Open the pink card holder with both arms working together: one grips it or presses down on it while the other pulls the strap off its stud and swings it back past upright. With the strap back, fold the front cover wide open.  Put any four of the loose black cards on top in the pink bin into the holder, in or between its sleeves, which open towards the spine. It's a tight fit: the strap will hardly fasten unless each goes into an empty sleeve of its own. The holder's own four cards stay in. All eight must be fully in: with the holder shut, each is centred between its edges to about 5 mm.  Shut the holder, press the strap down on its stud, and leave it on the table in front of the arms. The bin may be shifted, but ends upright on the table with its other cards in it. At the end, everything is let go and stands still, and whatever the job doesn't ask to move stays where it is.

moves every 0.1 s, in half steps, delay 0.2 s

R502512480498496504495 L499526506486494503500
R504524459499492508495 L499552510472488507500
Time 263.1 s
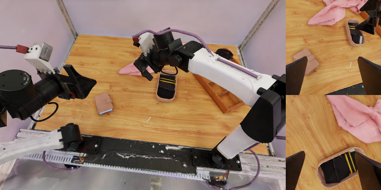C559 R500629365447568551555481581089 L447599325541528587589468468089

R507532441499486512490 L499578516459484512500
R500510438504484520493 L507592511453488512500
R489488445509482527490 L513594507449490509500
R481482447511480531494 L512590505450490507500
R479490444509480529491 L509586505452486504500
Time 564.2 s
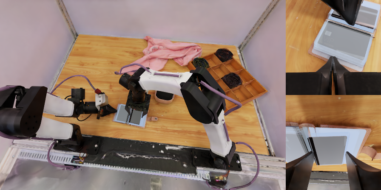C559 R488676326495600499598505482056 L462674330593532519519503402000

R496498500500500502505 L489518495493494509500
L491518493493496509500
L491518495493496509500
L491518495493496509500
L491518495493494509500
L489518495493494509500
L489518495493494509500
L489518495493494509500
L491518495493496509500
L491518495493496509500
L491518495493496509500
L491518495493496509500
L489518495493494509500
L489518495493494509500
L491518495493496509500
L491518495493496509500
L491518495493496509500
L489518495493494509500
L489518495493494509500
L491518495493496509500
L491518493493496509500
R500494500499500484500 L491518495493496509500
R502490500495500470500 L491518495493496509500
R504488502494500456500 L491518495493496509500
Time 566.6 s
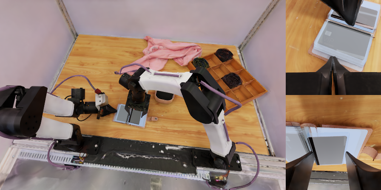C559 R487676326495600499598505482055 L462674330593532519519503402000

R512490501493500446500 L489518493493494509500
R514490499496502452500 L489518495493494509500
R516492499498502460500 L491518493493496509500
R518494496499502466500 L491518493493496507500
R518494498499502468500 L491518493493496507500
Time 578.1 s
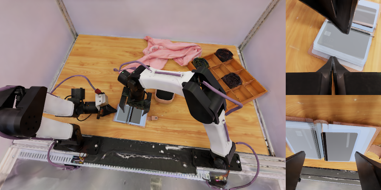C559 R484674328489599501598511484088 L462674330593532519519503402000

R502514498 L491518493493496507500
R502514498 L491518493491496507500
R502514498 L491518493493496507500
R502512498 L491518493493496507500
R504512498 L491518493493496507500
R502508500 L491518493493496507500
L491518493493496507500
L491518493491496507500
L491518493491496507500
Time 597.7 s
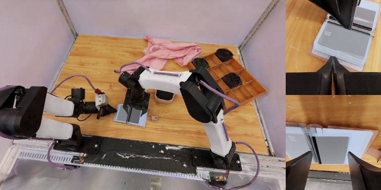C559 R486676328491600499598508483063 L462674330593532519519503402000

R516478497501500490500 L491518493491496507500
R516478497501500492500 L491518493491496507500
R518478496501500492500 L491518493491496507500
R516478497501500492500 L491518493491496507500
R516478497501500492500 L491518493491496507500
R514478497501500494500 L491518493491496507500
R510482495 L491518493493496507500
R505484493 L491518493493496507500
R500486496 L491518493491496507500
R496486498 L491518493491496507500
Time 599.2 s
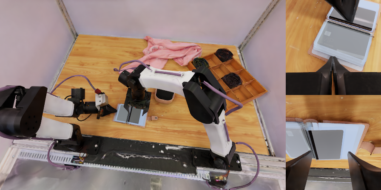C559 R488673327495600500598505483063 L462674330593532519519503402000

L491518493493496507500
L491518493491496507500
L491518493491496507500
L491518493491496507500
L491518493493496507500
L491518493493496507500
L491518493491496507500
L491518493491496507500
L491518493491496507500
L491518493491496507500
R502506500 L491518493491496507500
R500510500 L491518493493496507500
R500514500498500500495 L491518493491496507500
R500518500498500500495 L491518493491496507500
R500522500498500500495 L491518493493496507500
R500526500 L491518493491496507500
R502526498 L491518493491496507500
R506526497 L491518493493496507500
R508526497 L491518493493496507500
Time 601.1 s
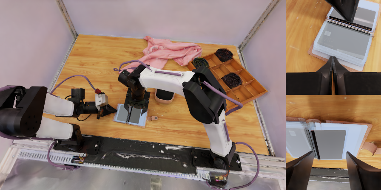C559 R487673328493600501598507483057 L462674330593532519519503402000

R508526495 L491518493491496507500
R508524495 L491518493491496507500
R508524495 L491518493491496507500
R508522497 L491518493493496507500
R506520497 L491518493493496507500
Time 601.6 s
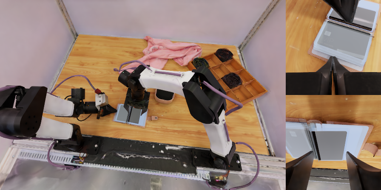C559 R487674327493600500598507483057 L462674330593532519519503402000

R502512498 L491518493491496507500
R500504500 L491518493491496507500
L491518493491496507500
L491518493491496507500
L491518493491496507500
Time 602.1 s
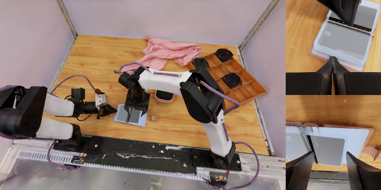C559 R487676327494600499598506483057 L462674330593532519519503402000

L491518493491496507500
R498500500500500500500 L491518493493496507500
R494500501500500502500 L491518493493496507500
R492500501503500506494 L491518493493496507500
R488500503503500508494 L491518493491496507500
R490500503503500506495 L491518493491496507500
R496498502 L491518493491496507500
R496498502 L491518493493496507500
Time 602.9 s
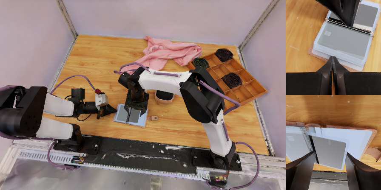C559 R486676327492600499598508483052 L462674330593532519519503402000

R496498502 L491518493491496507500
R496498502 L491518493493496507500
R496498502 L491518493493496507500
R496498502 L491518493491496507500
R496498502 L491518493491496507500
R490494503503500506500 L491518493491496507500
R486490501503500508500 L491518493491496507500
R482482502503500510500 L491518493491496507500
R476472504503500514500 L491518493491496507500
R470462507506500518500 L491518493493496507500
R465450507506500522500 L491518493491496507500
R453442508507500528500 L491518493491496507500
R443432511507500533500 L491518493491496507500
R427430513507502535500 L491518493493496507500
R413428516507502535500 L491518493493496507500
R401436519507502532489 L491518493491496507500
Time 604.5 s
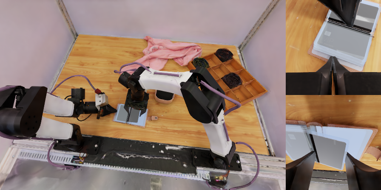C559 R486675327491600499598509484052 L462674330593532519519503402000

R389440520507500530489 L491518493491496507500
R387462520508500523483 L491518493493496507500
R387486520508500521489 L491518493493496507500
R430500506503500508491 L491518493493496507500
R464500503500502500500 L491518493491496507500
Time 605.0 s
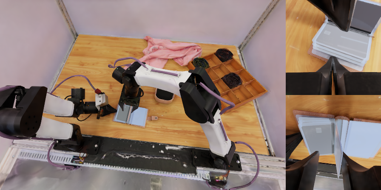C559 R473670330483598502597518485033 L462674330593532519519503402000

R480494504 L491518493491496507500
R484490501500504496500 L491518493491496507500
R494470499497502492500 L491518493493496507500
R502452496497502486500 L491518493493496507500
R519450492499502484509 L491518493493496507500
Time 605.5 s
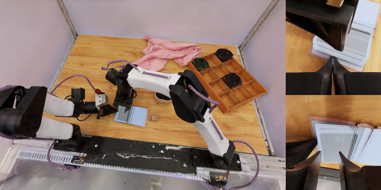C559 R469673331484599501597516484031 L462674330593532519519503402000

R531458489499502484509 L491518493491496507500
R541476486499502484507 L491518493491496507500
R533478489499502488500 L491518493491496507500
R529476491501502492506 L491518493493496507500
R526470496503502494506 L491518493493496507500
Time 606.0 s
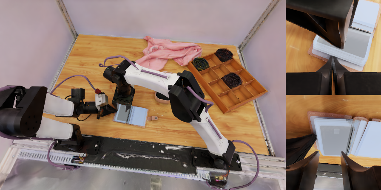C559 R471671330490599498598510484039 L462674330593532519519503402000

R528466497503502494505 L491518493493496507500
R526458502506502495500 L491518493491496507500
R526454502506500495500 L491518493491496507500
R522454500506500497500 L491518493491496507500
R516454501506500499500 L491518493493496507500
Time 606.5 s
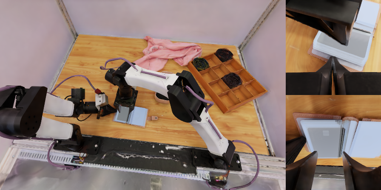C559 R474672328495600497599505484044 L462674330593532519519503402000

R514454501506500499500 L491518493491496507500
R510456503506500499500 L491518493491496507500
R510456503506500501500 L491518493491496507500
R508456503506500501500 L491518493491496507500
R506458503506500501500 L491518493491496507500
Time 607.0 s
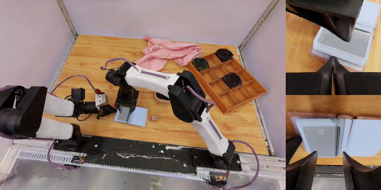C559 R476672328496600496599503484044 L462674330593532519519503402000

R504470504 L491518493491496507500
R502488502 L491518493491496507500
L491518493493496507500
R494504503 L491518493491496507500
R492504505 L491518493493496507500
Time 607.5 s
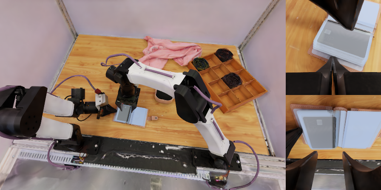C559 R477666328496600499599504484044 L462674330593532519519503402000

R492504505 L491518493491496507500
R496506502 L491518493491496507500
R498510500 L491518493491496507500
R500512498 L491518493493496507500
R500512498 L491518493491496507500
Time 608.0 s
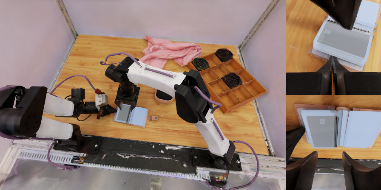C559 R476665329495600500599505484044 L462674330593532519519503402000

R500512500 L491518493491496507500
R502512500 L491518493491496507500
R500510500 L491518493493496507500
R500504498 L491518493493496507500
L491518493491496507500
L491518493491496507500
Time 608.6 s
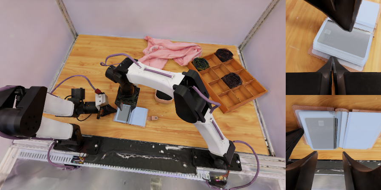C559 R477666328496600499599504484044 L462674330593532519519503402000

L491518493491496507500
R513492507502484498500 L491518493491496507500
R525484512504468496500 L491518493491496507500
R540478520507454493500 L491518493491496507500
R551474530509448491500 L491518493493496507500
R566474536509444491507 L491518493491496507500
R572470540509442491507 L491518493491496507500
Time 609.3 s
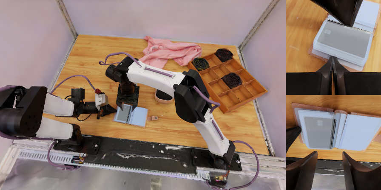C559 R480666330497600500600503499044 L462674330593532519519503402000

R576468541511440491507 L491518493493496507500
R580466541511438491500 L491518493493496507500
R586464538511436493500 L491518493493496507500
R586464540511436493500 L491518493491496507500
R586468544514436495500 L491518493491496507500
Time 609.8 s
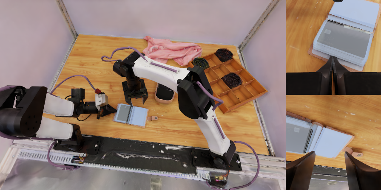C559 R492665337503600503595496530053 L462674330593532519519503402000

R581472549514438495500 L491518493491496507500
R575478549516436497506 L491518493491496507500
R571482552516436499506 L491518493491496507500
R567486550516436499507 L491518493493496507500
R561486551516438499500 L491518493493496507500
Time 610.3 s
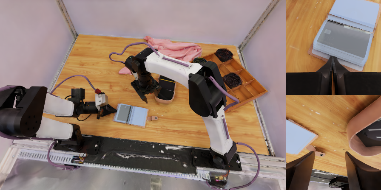C559 R508665344508600506579490560058 L462674330593532519519503402000

R540484543516452501500 L491518493491496507500
R532486537516456503500 L491518493491496507500
R525488532514460503500 L491518493491496507500
R525488530514462503500 L491518493491496507500
R519484530514470503500 L491518493493496507500
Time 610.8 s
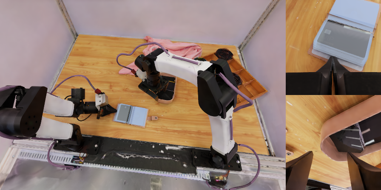C559 R518666349508599511559487579061 L462674330593532519519503402000

R514484527514472503500 L491518493493496507500
R512486523512474503500 L491518493491496507500
R512488521512474503500 L491518493491496507500
R514490523512476503500 L491518493491496507500
R516490525512476503500 L491518493491496507500
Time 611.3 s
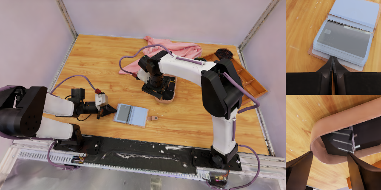C559 R521667351507599514546485587061 L462674330593532519519503402000

R512488523512480503500 L491518493493496507500
R508484521512486503500 L491518493493496507500
R502482520512492505500 L491518493491496507500
R501480516511494505500 L491518493491496507500
R501480516511496505500 L491518493491496507500
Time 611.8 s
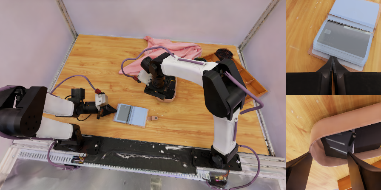C559 R523669352507599515537484591061 L462674330593532519519503402000

R501480514511498505500 L491518493491496507500
R501480514511498505500 L491518493493496507500
R499484510508500503500 L491518493491496507500
R499492506 L491518493491496507500
L491518493493496507500
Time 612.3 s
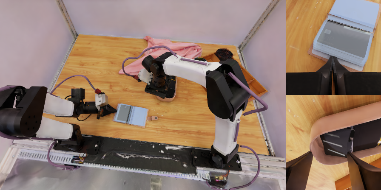C559 R523666354504598519536481591061 L462674330593532519519503402000

R500506496 L491518493491496507500
R499506494 L491518493491496507500
R499506494 L491518493491496507500
R499506494 L491518493491496507500
R499506494 L491518493491496507500
R499506494 L491518493491496507500
R499506494 L491518493491496507500
R499506494 L491518493491496507500
R499506494 L491518493493496507500
R502506496 L491518493493496507500
R502506496 L491518493491496507500
R502506496 L491518493491496507500
R500504496 L491518493493496507500
R502504496 L491518493493496507500
R502504498 L491518493491496507500
L491518493491496507500
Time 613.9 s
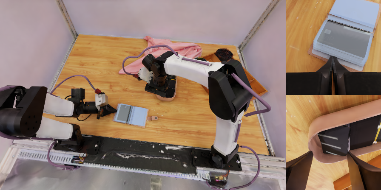C559 R523666355504598521536479591061 L462674330593532519519503402000

L491518493491496507500
R500492500 L491518493491496507500
R500482500 L491518493491496507500
R499486514500496500500 L491518493491496507500
R495488531502492504500 L491518493491496507500
R491488535505490506500 L491518493491496507500
R493496529505492506500 L491518493491496507500
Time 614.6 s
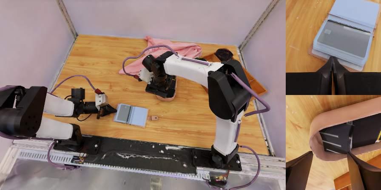C559 R524666354506598519536480591061 L462674330593532519519503402000

R492504523504492504500 L491518493493496507500
R490510519504494504500 L491518493491496507500
R488514519505494506500 L491518493491496507500
R489514517505496506500 L491518493491496507500
R491514515505496506500 L491518493491496507500
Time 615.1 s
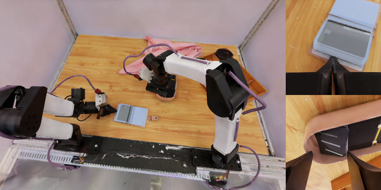C559 R524668356506598518534481592061 L462674330593532519519503402000

R493516513504496504500 L491518493493496507500
R495518511504496504500 L491518493493496507500
R495516511504496504500 L491518493491496507500
R497510508502496504500 L491518493491496507500
R497506508 L491518493491496507500
